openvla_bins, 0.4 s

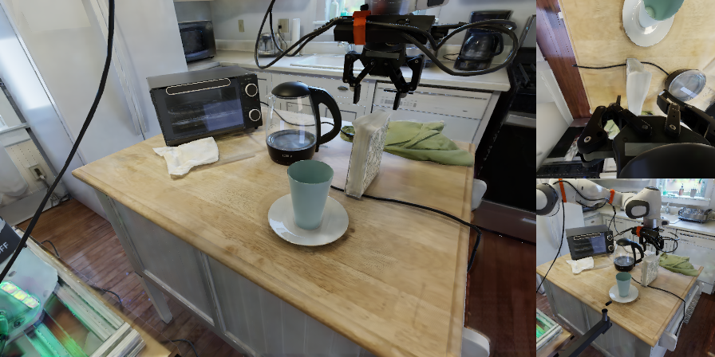R 231 -160 561, 12 76 64, -81 -30 50, 79. Camera 398, -4 -84 -55

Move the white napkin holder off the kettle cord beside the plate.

130 127 130 128 128 127 233
